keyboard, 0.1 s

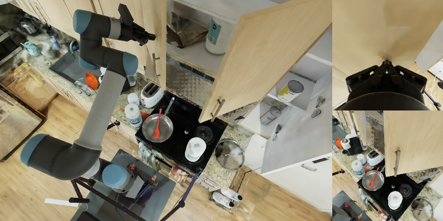R -65 559 651, 79 51 34, 40 0 -92, 1. Camera 1825, 0 89 46, 100 0 0

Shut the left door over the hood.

> d5 w2 q1 x1
